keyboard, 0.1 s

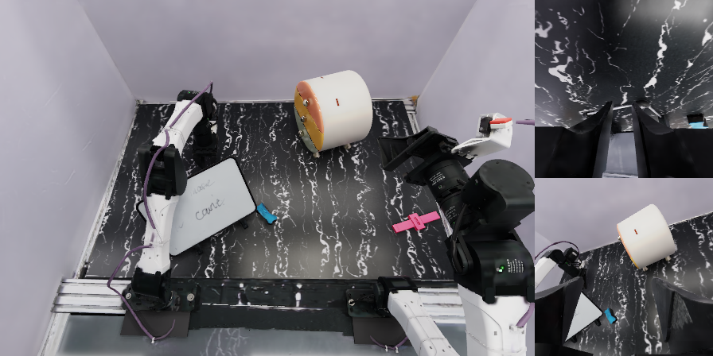R 254 446 330, -13 10 99, 88 46 7, 87. L -217 818 523, 0 99 -15, 100 1 5, 25. Camera 865, -2 87 50, 100 2 0

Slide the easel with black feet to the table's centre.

L> d14 f1 i1 q1 j1
